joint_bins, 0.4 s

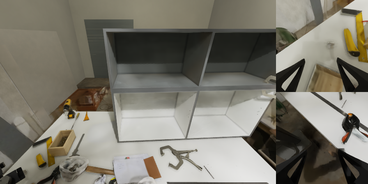R joints 43 -28 -38 99 1 -3 70, 253 -540 82, 47 48 -74, 72 -70 0, 89. L joints -2 41 15 -66 60 35 -26, 499 802 75, 44 49 -75, 75 -67 0, 89. Torso joints -66. Base. Head 0 27. Camera 146 60 831, 89 0 -45, 0 -100 0

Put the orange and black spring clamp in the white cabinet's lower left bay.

128 128 128 128 128 128 128 253 128 128 128 128 128 128 128 253 128 144 124 129 128 128
